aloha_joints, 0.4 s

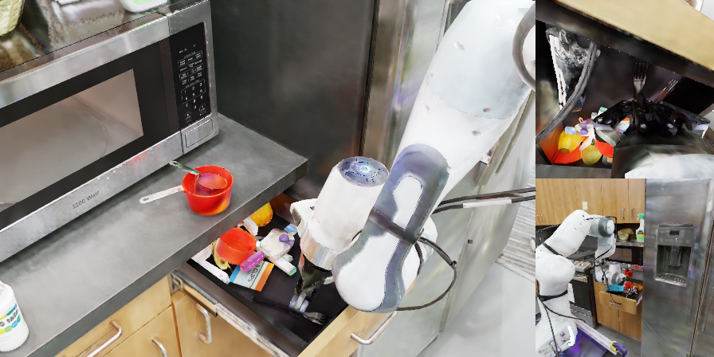R joints 3 48 6 -122 -9 183 -11, 575 119 -115, 21 11 -97, -43 90 1, 11. Camera 101 603 720, 59 -51 -63, -66 -75 0
[0.048, 0.837, 0.105, -2.125, -0.153, 3.192, -0.184, 0.12]

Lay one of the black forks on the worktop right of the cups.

[0.028, 0.542, 0.106, -2.206, -0.098, 2.994, -0.075, 0.00]
